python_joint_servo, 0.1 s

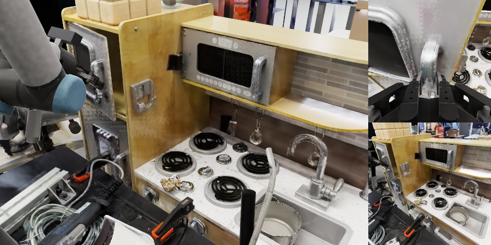R joints -154 -73 141 -207 -104 12, 433 289 301, 76 9 -65, 12 -99 0, 21. Camera -23 -475 656, 63 60 -49, 69 -73 0
arm.servo_j([-2.694, -1.268, 2.463, -3.610, -1.819, 0.217])
arm.gripper.move(0.021)

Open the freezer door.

arm.servo_j([-2.619, -1.303, 2.512, -3.609, -1.887, 0.274])
arm.gripper.move(0.000)
